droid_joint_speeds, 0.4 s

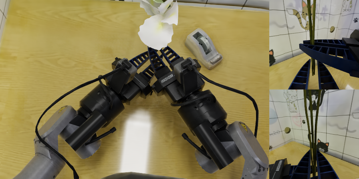R joints -11 -17 28 -84 25 -15 -51, 473 4 189, 78 63 0, 63 -78 0, 12. L joints -12 11 -25 -70 -25 -22 55, 469 -8 139, 78 -62 -3, -62 -78 6, 16. Camera 128 7 920, 30 4 -95, 12 -99 0

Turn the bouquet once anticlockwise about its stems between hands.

[-0.22, -0.55, 0.27, 0.05, -0.10, -0.47, 0.38, 1.00, -0.28, 0.55, -0.51, 0.01, 0.28, -0.30, -0.26, 0.61]
